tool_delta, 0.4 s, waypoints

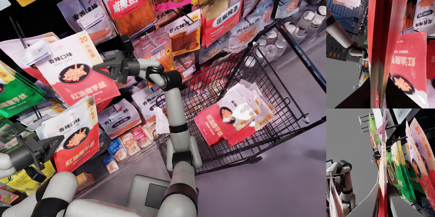R -281 636 386, -88 -44 -19, -36 35 87, 9. L -378 651 167, 58 52 63, -80 22 55, 16. Camera 1954, -10 93 35, 99 11 0

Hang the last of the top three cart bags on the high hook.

R474501562492502504493 L499499498501499500494
